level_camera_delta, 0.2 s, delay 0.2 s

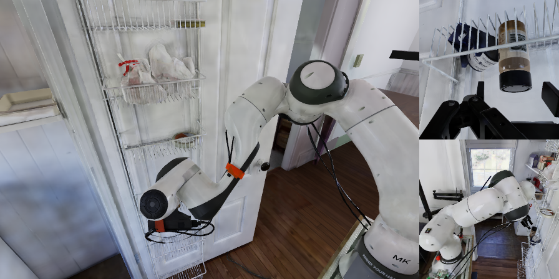R -139 599 573, -2 68 74, -100 1 -3, 70. Camera 647, 0 52 85, 100 0 0

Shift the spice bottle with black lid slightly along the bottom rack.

R490537528499501500501
